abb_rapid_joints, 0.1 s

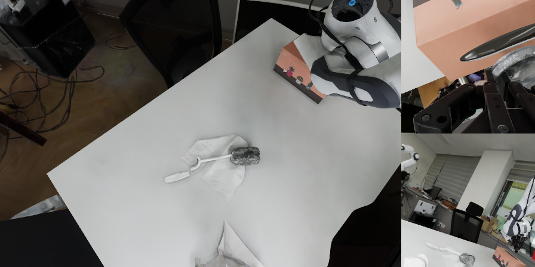R joints 27 60 -51 -98 11 153 97, 676 -303 185, 8 -62 -78, 94 -22 27, 12. Camera 497 403 722, 35 -27 -89, -61 -79 0
MoveAbsJ [26.8,60.0,-50.8,-97.7,11.2,152.6,96.9], vmax, fine, tool0;
g_MoveTo 12.0;

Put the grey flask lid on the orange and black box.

MoveAbsJ [26.1,59.7,-50.2,-97.4,11.6,152.2,96.2], vmax, fine, tool0;
g_MoveTo 0.1;
